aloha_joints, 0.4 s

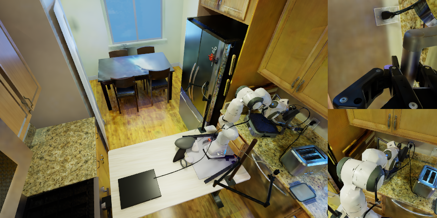R joints -12 -1 8 -140 1 202 -84, 665 -48 336, 87 -6 -49, -47 16 -87, 20. Camera -834 -745 1411, 23 70 -67, 95 -31 0
[-0.215, -0.011, 0.147, -2.451, 0.010, 3.517, -1.459, 0.23]

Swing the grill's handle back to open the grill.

[-0.212, 0.251, 0.130, -2.203, 0.066, 3.628, -1.570, 0.00]
